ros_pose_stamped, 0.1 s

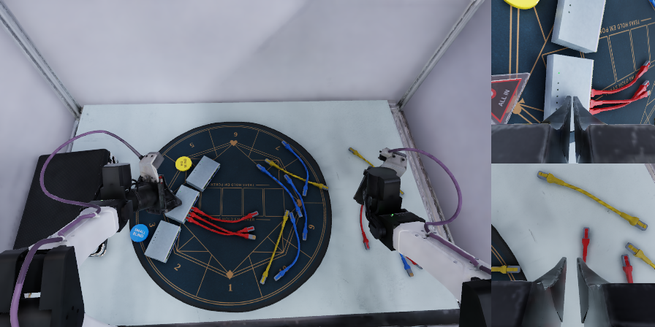R 399 -309 72, 76 -30 -58, -37 -93 -1, 12. L 366 225 45, 51 -56 -65, -27 -82 50, 0. Camera 63 48 837, 47 -2 -88, 0 -100 2
right_pose: {position: {x: 0.3988, y: -0.3089, z: 0.0721}, orientation: {x: 0.872, y: -0.170, z: 0.451, w: 0.083}}
right_gripper: {position: 0.0119}
left_pose: {position: {x: 0.3659, y: 0.2254, z: 0.0451}, orientation: {x: 0.906, y: -0.050, z: 0.299, w: 0.295}}
left_gripper: {position: 0.0000}

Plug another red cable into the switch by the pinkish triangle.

right_pose: {position: {x: 0.3915, y: -0.3203, z: 0.0542}, orientation: {x: 0.873, y: -0.177, z: 0.444, w: 0.096}}
right_gripper: {position: 0.0116}
left_pose: {position: {x: 0.3463, y: 0.2300, z: 0.0231}, orientation: {x: 0.926, y: -0.033, z: 0.252, w: 0.280}}
